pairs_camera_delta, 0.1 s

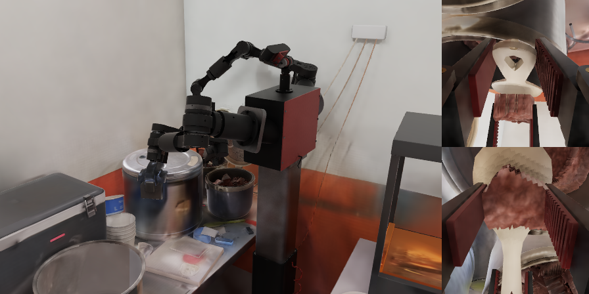R -105 24 2202, 7 91 41, 93 -21 31, 42. L -64 91 2118, -17 39 90, -93 24 -28, 31. Camera 1045, 0 -94 -34

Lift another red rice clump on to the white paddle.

R: position x=+0 y=+0 z=+0 grip=+1 | L: position x=+0 y=-1 z=+2 rotation rx=+0.0 ry=+0.2 rz=-0.1 grip=-31
